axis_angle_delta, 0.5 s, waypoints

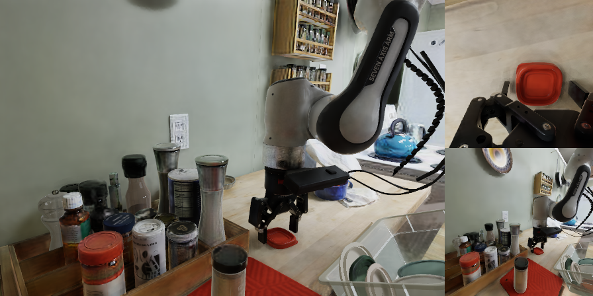R 370 311 7, 0 0 -100, 20 98 0, 88. Camera 61 764 325, 73 -65 -21, -67 -74 1

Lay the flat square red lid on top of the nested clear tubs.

position: -0.2 -0.1 0.2; rotation: -0.90 -0.42 -0.11 0.2
